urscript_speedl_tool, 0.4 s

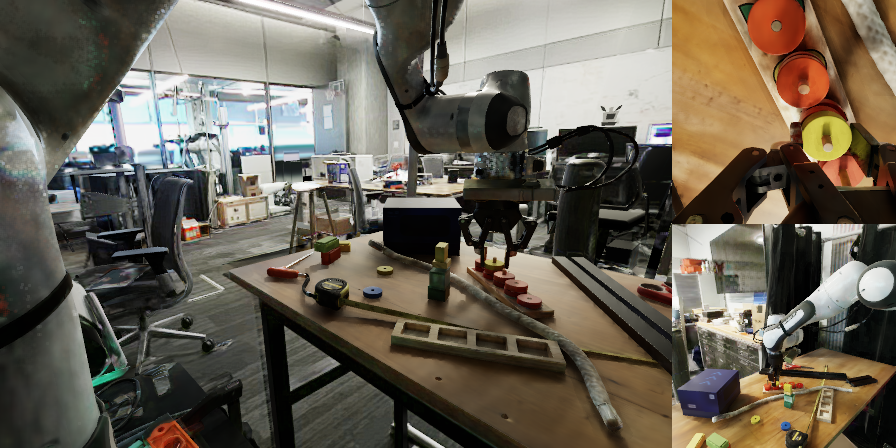R 306 234 661, 4 100 4, -92 2 38, 36. Camera 280, -1 22 98, 100 3 0

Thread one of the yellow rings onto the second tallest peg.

speedl(in_tool([0.000, 0.001, 0.000, 0.00, -0.01, 0.00]), a=5)
rq_move(240)
